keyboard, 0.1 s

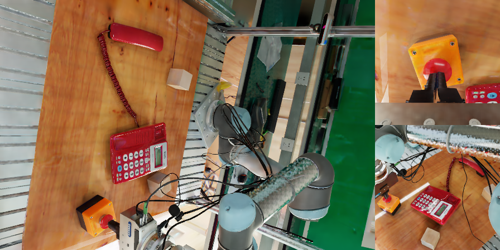R 367 540 -488, 0 100 0, 12 0 99, 0. Camera 643, 76 58 -31, 61 -79 0

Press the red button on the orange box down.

> f1
